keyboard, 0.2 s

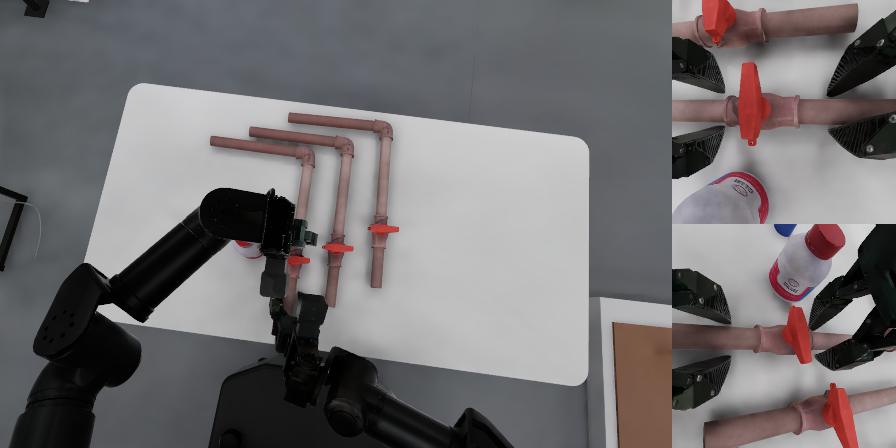R -104 945 34, -19 77 61, 95 31 -10, 38. L -88 938 162, 7 99 8, -99 6 12, 39. Camera 964, 0 98 21, 100 0 0

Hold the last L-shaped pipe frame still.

R> d2 f1
